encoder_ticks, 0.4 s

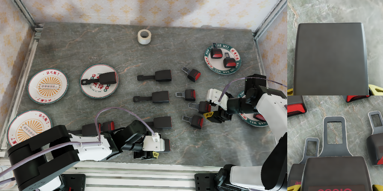R joints -16 87 52 -53 -41 -90, 270 -262 98, 20 64 -75, 96 -26 3, 53. L joints -57 103 34 24 21 21, 137 -61 13, 1 -75 -66, -100 -1 0, 48. Camera 3 8 839, 40 -2 -92, -1 -100 2
1871,3037,2635,1450,1577,1019,53,1396,3221,2435,2323,2287,2292,48

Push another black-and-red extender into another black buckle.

1884,2843,2442,1370,1551,831,12,1396,3220,2435,2320,2285,2292,5
